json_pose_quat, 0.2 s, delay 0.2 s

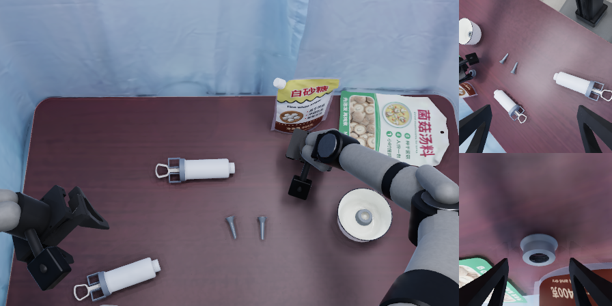R 503 -164 30, 32 -12 -94, 34 94 -1, 57. L 214 248 355, -10 -55 -83, -56 72 -41, 78. Camera 20 24 1166, 39 0 -92, 0 -100 0
{"right": {"position": [0.503, -0.164, 0.030], "rotation": [0.173, 0.167, 0.970, -0.034], "gripper": 0.057}, "left": {"position": [0.214, 0.248, 0.355], "rotation": [0.131, 0.269, -0.917, 0.263], "gripper": 0.078}}

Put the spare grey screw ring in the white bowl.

{"right": {"position": [0.503, -0.162, 0.021], "rotation": [0.173, 0.162, 0.971, -0.033], "gripper": 0.050}, "left": {"rotation": [0.132, 0.269, -0.917, 0.263]}}
